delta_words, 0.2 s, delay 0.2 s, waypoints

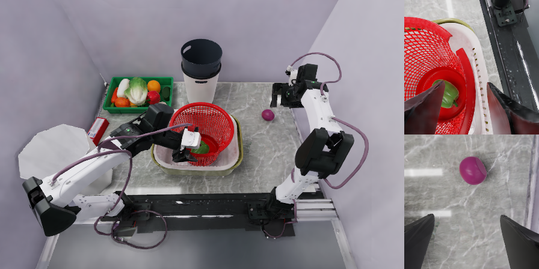R 383 665 565, -1 80 60, 100 1 0, 89. L -5 591 283, 89 46 -9, -17 14 -98, 57. Camera 864, 2 86 51, 100 -2 0

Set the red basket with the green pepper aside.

R right 0 tipaway 0 open 1 L right 8 down 25 away 1 tipnear 1 ccw 1 tipleft 2 close 1
